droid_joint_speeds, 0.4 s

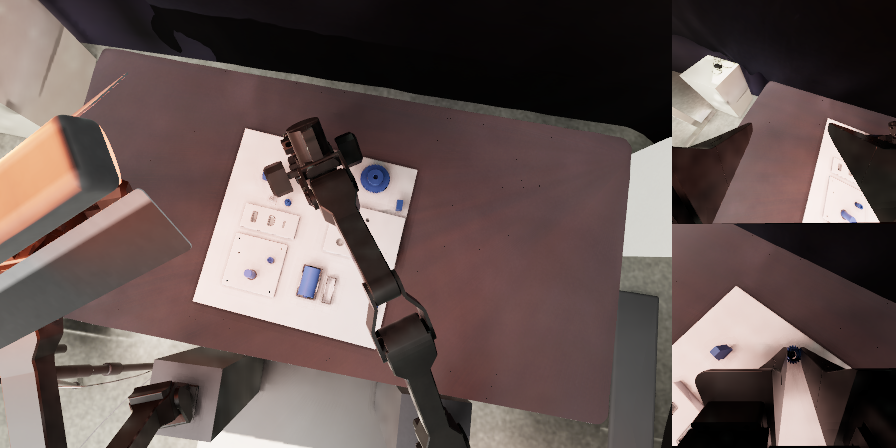R joints 32 140 117 -33 0 1, 515 68 47, 48 30 -83, 52 -86 -1, 12. L joints 18 74 80 -45 1 0, 351 363 302, 74 23 -63, 31 -95 2, 86. Camera 221 -38 965, 17 3 -98, 13 -99 -1

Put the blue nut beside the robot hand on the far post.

[0.00, 0.02, -0.08, 0.10, 0.00, 0.00, 0.93, 0.00, 0.00, 0.00, 0.00, 0.00, 0.00, 0.00]
